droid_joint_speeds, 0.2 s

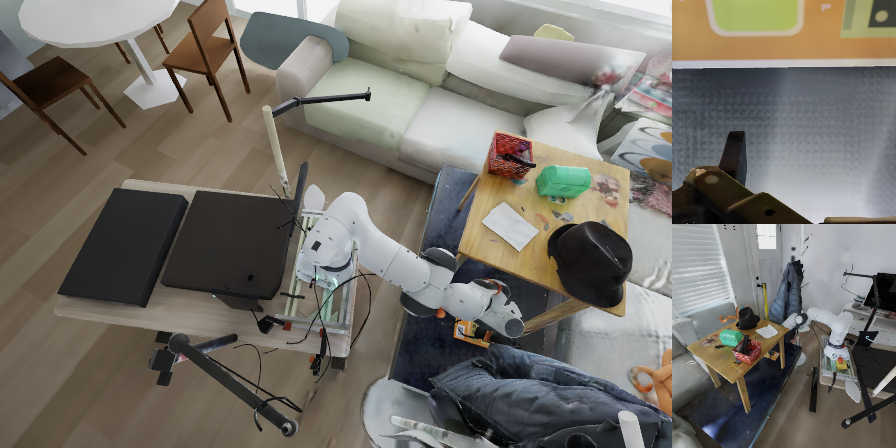R joints -24 92 26 -61 -3 147 -101, 680 2 38, 6 41 -91, -99 16 0, 87. Camera 68 -441 1499, -7 47 -88, 99 15 0

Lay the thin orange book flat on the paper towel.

[-0.01, 0.00, 0.01, 0.00, -0.02, 0.00, 0.01, 0.00]
